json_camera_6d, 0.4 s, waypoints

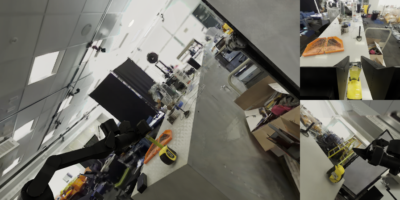R -28 164 826, 57 -7 82, 60 -65 -47, 19. Camera 342, -76 -65 -7
{"arm": {"position": [-0.028, 0.164, 0.826], "rotation": [-0.564, -0.757, 0.330, 0.600, -0.650, -0.466], "gripper": 0.019}}

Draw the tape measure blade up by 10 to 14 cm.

{"arm": {"position": [-0.039, 0.156, 0.825], "rotation": [-0.573, -0.756, 0.315, 0.604, -0.650, -0.461], "gripper": 0.006}}
